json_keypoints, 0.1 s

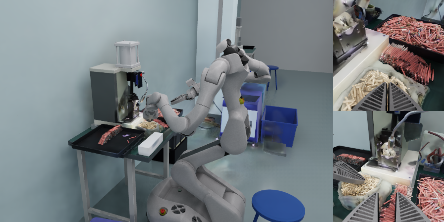R 393 -208 162, 82 33 -47, 37 -93 1, 30. L 508 -53 64, 38 -66 -65, -87 -50 1, 2. Camera -316 1663 825, 35 -87 -34, -93 -38 0
{"right": {"points": [294.8, -246.9, 218.1, 384.1, -184.5, 161.9, 402.6, -230.6, 162.2]}, "left": {"points": [463.1, 26.9, 141.3, 498.7, -58.1, 63.6, 518.1, -46.9, 63.5]}}

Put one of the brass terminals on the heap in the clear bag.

{"right": {"points": [294.7, -246.5, 217.9, 383.8, -183.9, 161.6, 402.7, -230.7, 161.9]}, "left": {"points": [463.4, 27.0, 142.2, 492.6, -61.7, 64.6, 524.6, -43.2, 64.3]}}
